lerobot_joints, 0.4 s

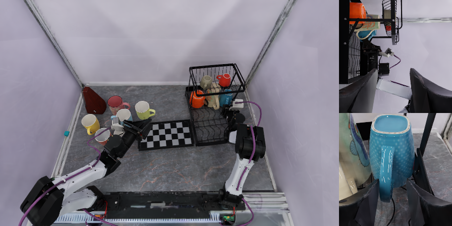R joints -13 122 49 70 -10 -1, 521 -395 82, 100 -6 -4, -6 -100 0, 41. L joints -37 69 28 41 -8 -89, 310 56 248, 87 -49 0, 0 0 100, 48. Camera -94 -40 981, 53 0 -85, 0 -100 0
{"right_j1.pos": -13.4, "right_j2.pos": 121.5, "right_j3.pos": 49.1, "right_j4.pos": 69.6, "right_j5.pos": -9.6, "right_j6.pos": -1.1, "right_grip.pos": 48, "left_j1.pos": -37.4, "left_j2.pos": 69.0, "left_j3.pos": 28.1, "left_j4.pos": 41.0, "left_j5.pos": -7.7, "left_j6.pos": -89.4, "left_grip.pos": 55}

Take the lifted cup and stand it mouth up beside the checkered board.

{"right_j1.pos": -13.6, "right_j2.pos": 121.5, "right_j3.pos": 51.4, "right_j4.pos": 67.5, "right_j5.pos": -11.6, "right_j6.pos": -0.6, "right_grip.pos": 35, "left_j1.pos": -37.4, "left_j2.pos": 69.0, "left_j3.pos": 28.1, "left_j4.pos": 40.8, "left_j5.pos": -7.7, "left_j6.pos": -89.4, "left_grip.pos": 55}
